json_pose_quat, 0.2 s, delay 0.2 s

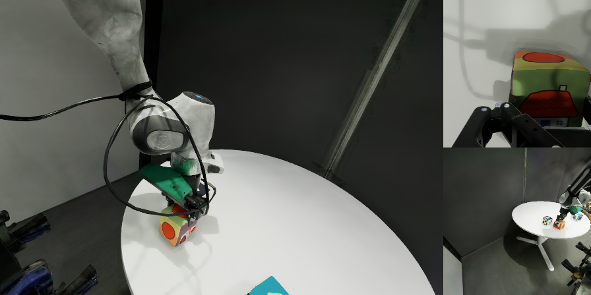R 506 -195 64, 0 0 -100, 4 100 0, 69. Camera 126 -474 524, 80 42 -43, 54 -82 20
{"arm": {"position": [0.506, -0.195, 0.064], "rotation": [0.002, -0.022, -1.000, 0.000], "gripper": 0.069}}

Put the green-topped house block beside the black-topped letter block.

{"arm": {"position": [0.511, -0.197, 0.061], "rotation": [0.001, -0.029, -1.000, 0.001], "gripper": 0.029}}
